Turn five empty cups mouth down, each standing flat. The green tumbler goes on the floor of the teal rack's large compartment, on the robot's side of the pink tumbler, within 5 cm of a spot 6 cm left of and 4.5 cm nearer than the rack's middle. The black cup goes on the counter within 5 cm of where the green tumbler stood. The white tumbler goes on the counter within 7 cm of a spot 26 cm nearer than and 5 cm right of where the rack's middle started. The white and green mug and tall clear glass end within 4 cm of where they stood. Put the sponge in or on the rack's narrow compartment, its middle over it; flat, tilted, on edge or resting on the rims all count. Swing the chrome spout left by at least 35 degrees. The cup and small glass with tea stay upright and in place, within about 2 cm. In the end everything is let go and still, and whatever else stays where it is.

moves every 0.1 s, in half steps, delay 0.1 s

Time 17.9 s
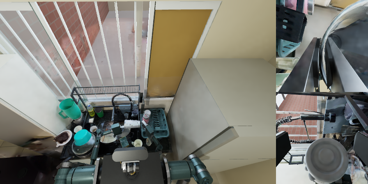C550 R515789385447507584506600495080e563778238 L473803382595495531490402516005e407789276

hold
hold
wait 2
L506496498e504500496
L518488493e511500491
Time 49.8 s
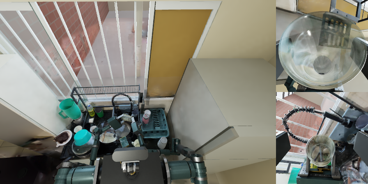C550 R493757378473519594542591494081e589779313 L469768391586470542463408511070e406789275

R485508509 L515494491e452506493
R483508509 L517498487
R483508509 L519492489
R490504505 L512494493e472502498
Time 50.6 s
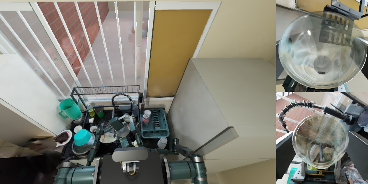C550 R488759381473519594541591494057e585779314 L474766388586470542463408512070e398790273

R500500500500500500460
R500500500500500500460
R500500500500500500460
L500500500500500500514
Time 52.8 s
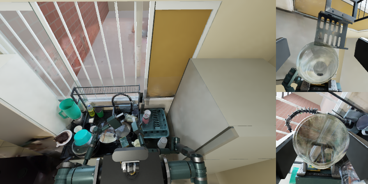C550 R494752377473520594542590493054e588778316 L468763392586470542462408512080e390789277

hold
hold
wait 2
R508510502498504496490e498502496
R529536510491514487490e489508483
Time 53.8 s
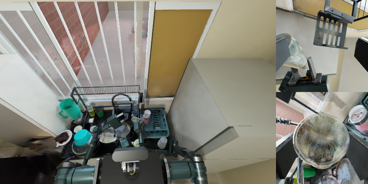C550 R508768378500539592556576467054e581781308 L468763391586470542462408512080e389789277

R604626428443538454490e454518431
R598612404439532454490e456514431
R581592391438526458490e458508437
R562568394446522467490e463504446
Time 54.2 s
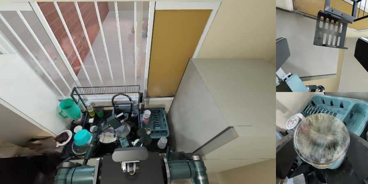C550 R531793361542566563561530427054e572784294 L468763391586470542462408512080e389789277

R543544412457516475490e472502458
R523524445473508486490e483500475
R505508480490502495490e494500492
hold
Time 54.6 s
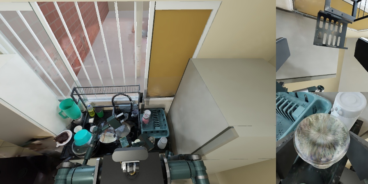C550 R539802346558572539556500417054e567785286 L468763391586470542462408512080e389789277

hold
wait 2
R494536504e503502490
R482608507e508506472
R482622499e508506470
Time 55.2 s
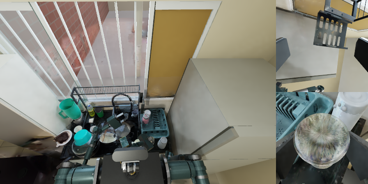C550 R538808347558571540556501417054e567785285 L468763391586470542462408512080e389789277

R496560494e505504486
R502510496
hold
hold
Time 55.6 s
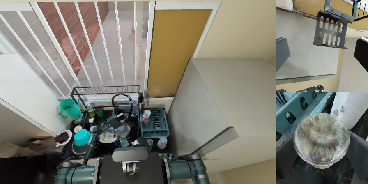C550 R536820346558572538556499417054e568786282 L468763391586470542462408512080e389789277

hold
R500512500
R500524500
R500520500
R502514500
R502508500e509500515
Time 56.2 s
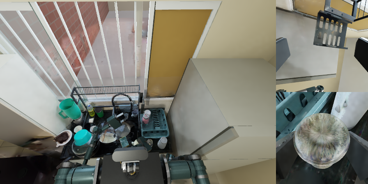C550 R536824346558572539556499417054e568786282 L468763391586470542462408512080e389789277

Re509500519
R500500502500500500527
R500500500500500500527
R500500500500500500517
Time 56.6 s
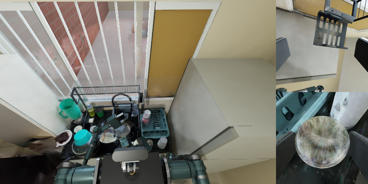C550 R536825346558572538556499417072e569786284 L468763391586470542462408512080e389789277

hold
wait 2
R500488500
R500476500
R500474500
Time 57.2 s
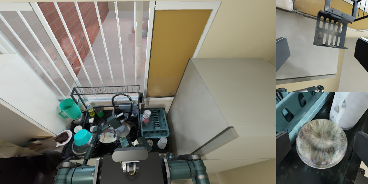C550 R537823346559572538555499417080e569786284 L468763391586470542462408512080e389789277

R498474500
R498482500e505498520
R500482502e507498524
R500474504
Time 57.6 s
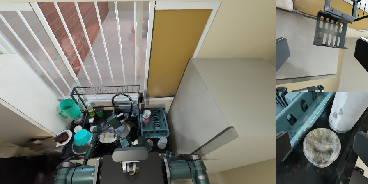C550 R536818346558572538555499417080e569785286 L468763391586470542462408512080e389789277

R500472500
R500474500
R498484502
R500494502
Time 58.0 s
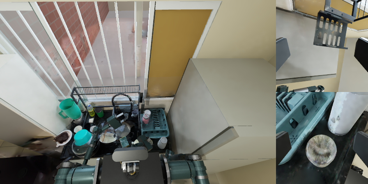C550 R537813346559572538555499417080e569785289 L468763391586470542462408512080e389789277

Re505500510
Re505500510
hold
hold
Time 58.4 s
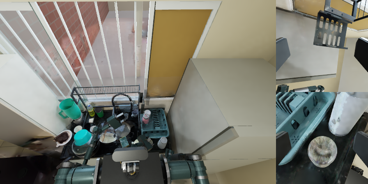C550 R537812346559571539556499417080e569784290 L468763391586470542462408512080e389789277

hold
L506504492508502506500e496500502
L524518465523508523500e484498503
L544540435541514545500e470498502
L549562411559520560500e460496502
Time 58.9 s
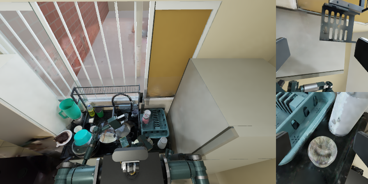C550 R537812346559571539556499417080e569784290 L472766386591477535475403501080e387789278

L542580396568528564500e452492503
L526590393572534564500e448490503
L508592402569536560500e452490503
L493584417561534550500e458490501
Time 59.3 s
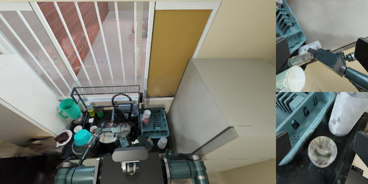C550 R537812346559571539556499417080e569784290 L480784364599513510516415450080e377787278

L488564439546528537500e466492502
L490538465525518522500e480494501
L495512488510506507500e492498502
hold
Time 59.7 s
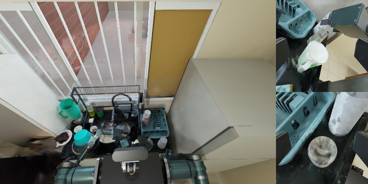C550 R537812346559571539556499417080e569784290 L478795353594535500523438425080e371786278

hold
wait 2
L506508492506506504500e506500506
L526524473519520513500e519502519
L545540455537538522500e536504532
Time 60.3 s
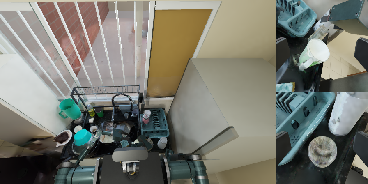C550 R537812346559571539556499417080e569784290 L479798351592538497522442421080e372786280

L556550443548554529500e552504543
L554552441558564534500e561500550
L543548450562568534500e565496550
L532536466558566532500e563492548
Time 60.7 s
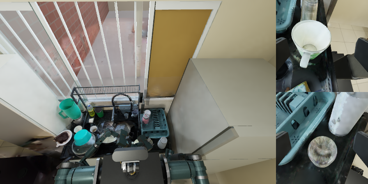C550 R537812346559571539556499417080e569784290 L489809339575564481491481402080e382786288

L521524481552558529500e557490544
L514512493543546523500e544490533
L508502498525528514500e527494520
L504498500508508504500e510498507
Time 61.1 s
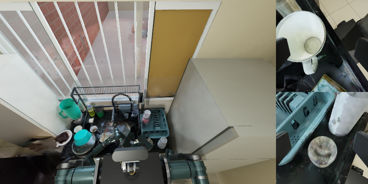C550 R537812346559571539556499417080e569784290 L493815335552584482454509412080e393785296

hold
hold
hold
hold
L506510496500500500460
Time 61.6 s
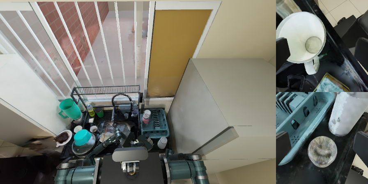C550 R537812346559571539556499417080e569784290 L493815335550585483452511413080e395784297

L512520495500500500460
L514522493500500500477
L508514494500500500491
L508516494e517508479
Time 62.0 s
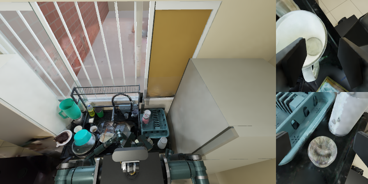C550 R537812346559571539556499417080e569784290 L495818334550585483452511413037e396785296

L510522495e522510475
L515522489
L511524491
L508522494
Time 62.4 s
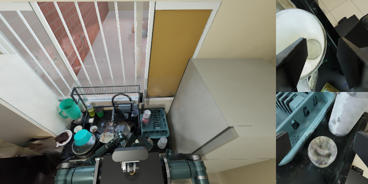C550 R537812346559571539556499417080e569784290 L497823333550585483452511413036e398786293

L508520494
L506512496
L504506496
L504506498e513504487
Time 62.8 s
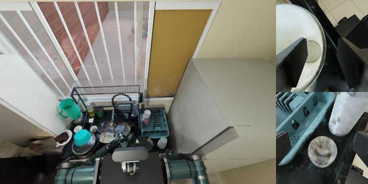C550 R537812346559571539556499417080e569784290 L499826332550585483452511413036e399787291

L502504498500500500464e511504489
L502500498498500500464
L500500500500500500487
L500500500500500500493
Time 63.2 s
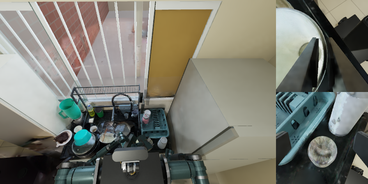C550 R537812346559571539556499417080e569784290 L499826332550585483451511413008e400787290

L500502500500500500493
L500500502500500500493
L500492498
L500484500
L494484508
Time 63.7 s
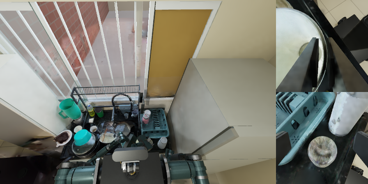C550 R537812346559571539556499417080e569784290 L499826331550585482452510413008e400787290

L491482517
L489482521
L489482521
L491486517
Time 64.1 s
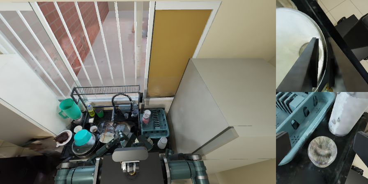C550 R537812346559571539556499417080e569784290 L497822334549585482452509413008e400786293

L496494508
hold
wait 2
L500498500498498498493e498502498
L500494502488488493493e494502494
